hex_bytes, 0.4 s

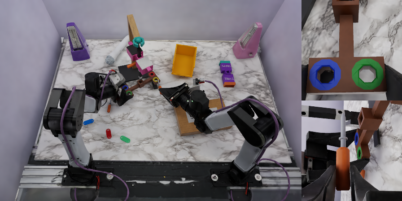R 67 816 522, -58 14 80, 28 96 4, 13. L -101 884 564, 81 29 51, 53 1 -85, 70. Camera 936, 1 87 50, 100 -1 0

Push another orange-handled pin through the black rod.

7F57FE7FE7F98057FEFFF8037E98148008008004FF
